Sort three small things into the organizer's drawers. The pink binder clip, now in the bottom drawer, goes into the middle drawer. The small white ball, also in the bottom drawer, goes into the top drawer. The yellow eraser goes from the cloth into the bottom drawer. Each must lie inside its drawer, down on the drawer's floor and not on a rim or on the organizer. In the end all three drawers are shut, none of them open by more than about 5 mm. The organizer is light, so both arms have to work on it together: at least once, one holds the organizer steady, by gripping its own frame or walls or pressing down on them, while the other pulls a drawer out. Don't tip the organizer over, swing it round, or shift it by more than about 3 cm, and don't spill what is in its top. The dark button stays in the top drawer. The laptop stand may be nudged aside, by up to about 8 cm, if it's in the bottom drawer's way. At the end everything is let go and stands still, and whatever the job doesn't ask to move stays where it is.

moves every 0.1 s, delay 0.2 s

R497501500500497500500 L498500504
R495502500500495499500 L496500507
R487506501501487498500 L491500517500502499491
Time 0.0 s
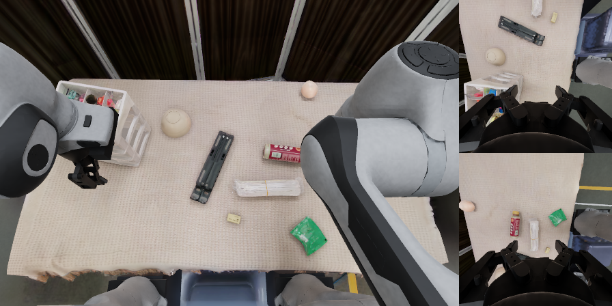C569 R552638294499600499502499400085e555551177 L428636294500600499500499400085e429551177

R480509501501480497500 L487500526500502498491
R472515501502471496500 L479501539499504497484
R467520501502465495500 L474501548499505497490
R464524501502461494500 L470502555498506497483
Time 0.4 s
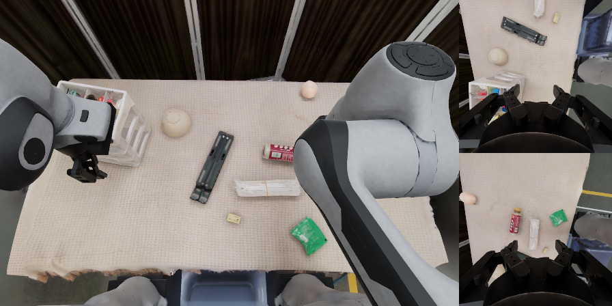C569 R547638295501600500517500402085e556551178 L426635299502600501500501400073e429549181

R462525501502458494500 L469503559498506497490
R462526502502457494500 L469503561498506497482
R462525502502457494500 L469503562498506497490
R462525502502457494500 L471503563498506496481
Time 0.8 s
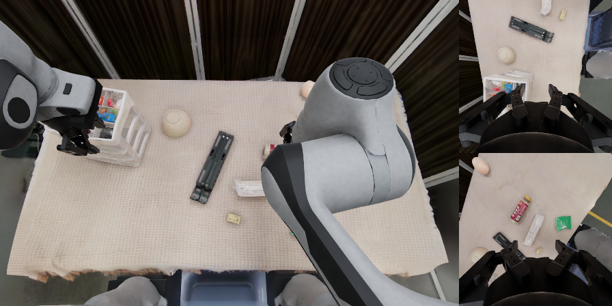C569 R535644295505600504555501416085e560550180 L418634313505600500495501400054e427545196

R462525502502457494500 L472503563498506495489
R461525502503457494500 L472503563498506495480
R461525502503456494500 L472502562498507495488
R461526502502456494500 L471502560497507495479
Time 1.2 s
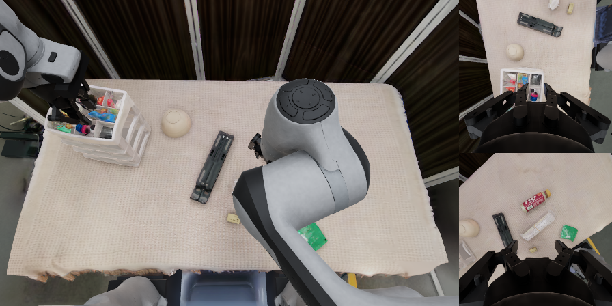C569 R523649296507599510585499447085e562548185 L410634330508600501490501400034e426544214

R461526502502456493500 L472501559497507495488
R461526502502457493500 L473503556497506495481
R460526502502457493500 L475505553497506495490
R460526502502457494500 L479510544497505496487
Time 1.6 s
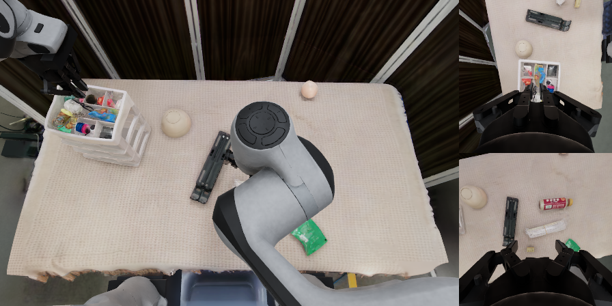C569 R511655297507598516599495488085e562546192 L402633346511599500485502401013e424546231

R460526502502457494500 L483514537497505496495
R459525503502457494500 L489518525498504497495
R459525503502457494500 L493521516498503497500
R454525504502463494500 L497519508498502498500
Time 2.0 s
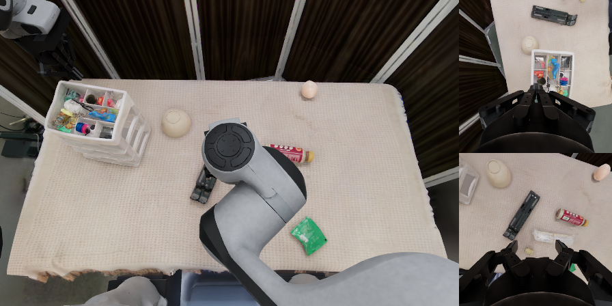C569 R499661297504597522595489530085e559544200 L397636357513599499482501402001e423550244

R451526505502470495500 L498517505
R443528507503483498492 L499512504
R437530508503494500492 L499508504
R429533508504509503486 L499505504
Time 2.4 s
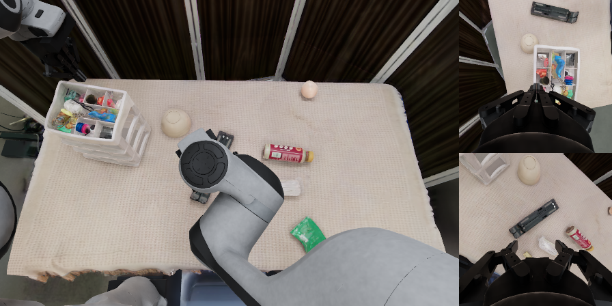C569 R486666297500596526580484558083e553544210 L397641358513599496481499402001e422552248

R424535509505520505492 L499504504
R421536510505526508487 L499504504
R419538511505530509493 L499504504
R419538512504531509487 L498504504
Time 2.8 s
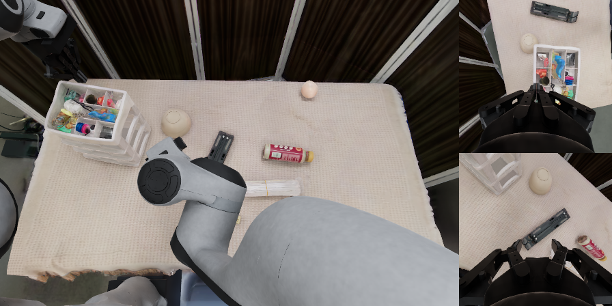C569 R466673298500594533587483547066e541546223 L397641358514599496481499402001e422553248

R419539512505532508492 L498503503
R418538511505533508486 L498502502
R418538511506533507492
R421538513507530506488
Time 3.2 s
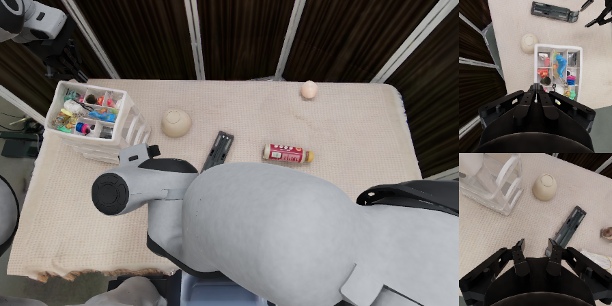C569 R444681299501593537598491518051e526553236 L396643359515599497480500402001e422553249

R423538516508528505495
R428538519510522504493
R431537522512518503500
R436536524513512501500
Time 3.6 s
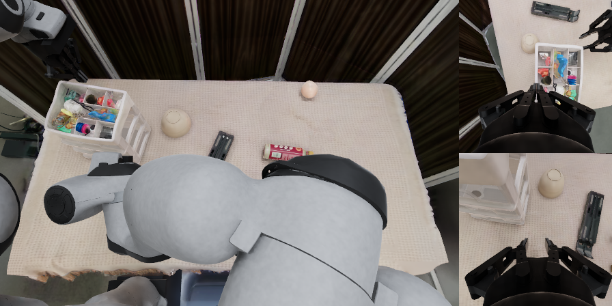C569 R422689301506591542600498491039e510565244 L396642360515599497480500402001e422553249

R439535525514508499500
R444532524513505498500
R447529524512503498500
R454525523510502498500
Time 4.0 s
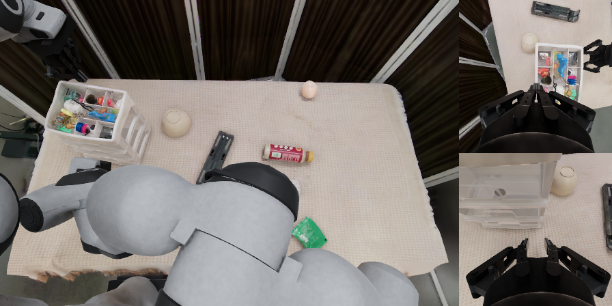C569 R406697306509585551598500482036e496579246 L396642360515599497480500402001e422553249

R459521523508502499500
R467516521506502499500
R473513518504502499500
R480510515503501499500
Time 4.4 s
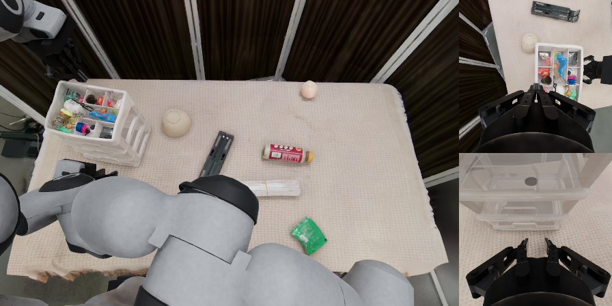C569 R395702310511582556598500481036e488591246 L396642360515599497480500402001e422553249

R486508511
R491507507
R495506505501500497500
R497505503501500497500
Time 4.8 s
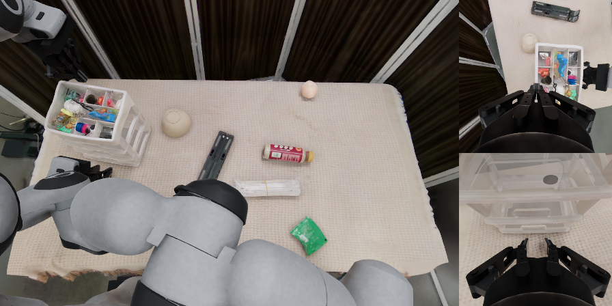C569 R390703313510581558598502480036e485598247 L396642360515599497480500402001e422553249

R498505502
R498505501
R498505501
R499504501
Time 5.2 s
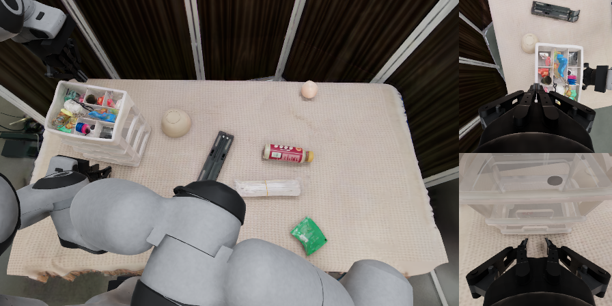C569 R390704314511580558598501480036e485600247 L396642360515599497480500402001e422553249

R500502501
hold
hold
hold
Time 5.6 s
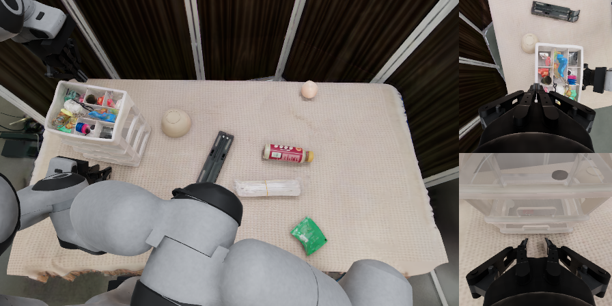C569 R389705314512580559598500480036e484601247 L396642360515599497480500402001e422553249

hold
R501499498
hold
hold
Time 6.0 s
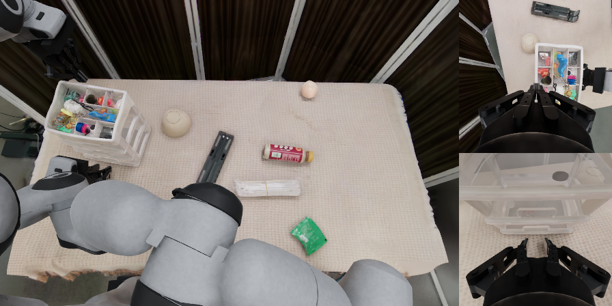C569 R389705314512580558598500480036e484602247 L396643359515599497480500402001e422553249

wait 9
Re507501513
Re512505526
Re518511538
R499503504e520519544
R498507506500502503500e520528544
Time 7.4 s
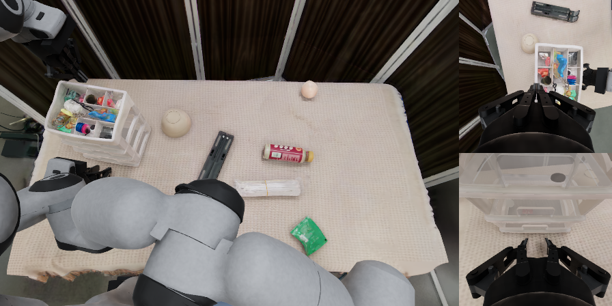C569 R390703312514580559598497482036e486602251 L396643359515599497480500402001e422553249

R498509505500502503500e519535541
R497507503500502503500e518540537
R495502502e516541531
R494496502
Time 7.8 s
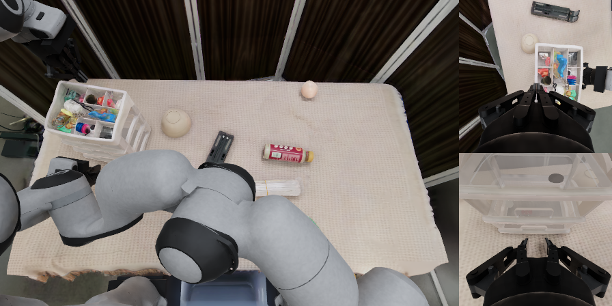C569 R391706313513580559598498482036e492608262 L396643359515599497480500402001e422553249

R495493503
R496490503
R497488502
R498488501
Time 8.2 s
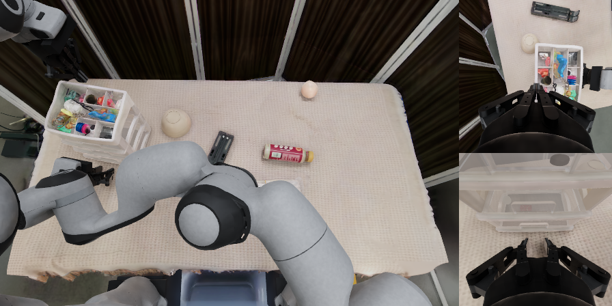C569 R390708314512581557598500479036e495616268 L396643359515599497480500402001e422553249

R499492501
R501496501
R502499502
R503500501
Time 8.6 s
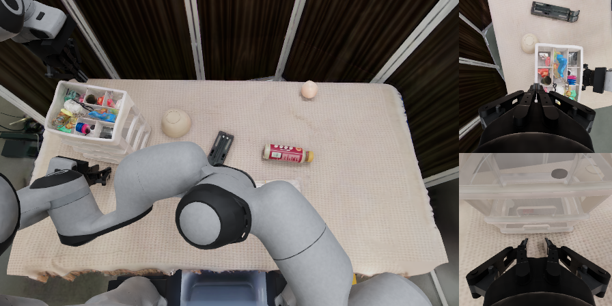C569 R389705314512580558598501479036e495617268 L396643359515599497480500402001e422553249

R502500500
hold
hold
hold
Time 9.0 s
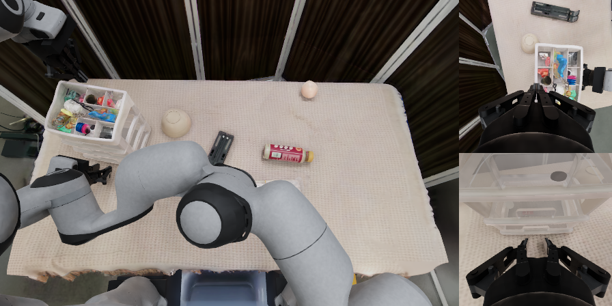C569 R389705314512580558598500479036e495616268 L396643359515599497480500402001e422553249

hold
hold
R500498501
R500498501
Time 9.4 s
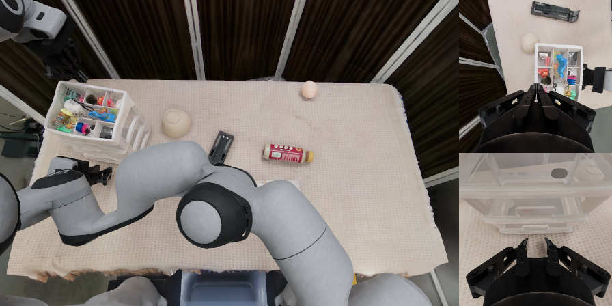C569 R389705314512580558598500480036e495616268 L396643359515599497480500402001e422553249

hold
hold
hold
hold
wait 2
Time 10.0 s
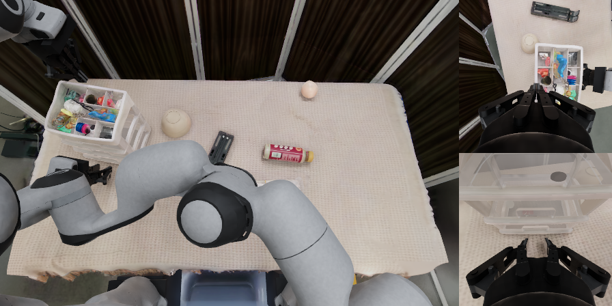C569 R389705314512580559598500480036e495616268 L396643359515599497480500402001e422553249

hold
L500505501
L499512502
L499518502
L498523504501499500499
L498524505
L499525506
L500522503
